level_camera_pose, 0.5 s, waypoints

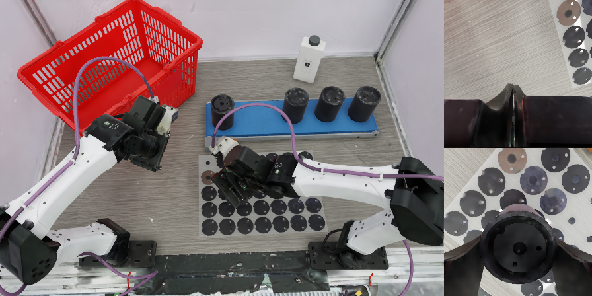R 24 848 366, -43 80 43, 69 -2 72, 72. L -187 778 400, 14 91 38, 93 1 -36, 0. Camera 945, -2 87 50, 100 2 0
R506712342457580543569498572072 L453694350514591538593501464000

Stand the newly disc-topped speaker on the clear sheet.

R505712342457578545572499570061
